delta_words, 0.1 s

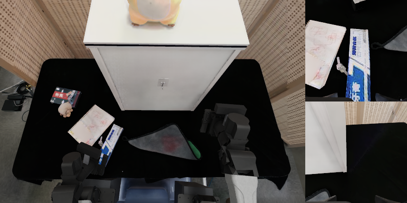R 258 671 172, 6 64 76, 100 -1 -8, 73. L -242 825 32, 24 75 61, 93 0 -37, 74. Camera 901, 1 93 37, 100 -1 0

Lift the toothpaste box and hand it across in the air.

R right 0 L right 7 down 17 away 6 tipaway 1 cw 1
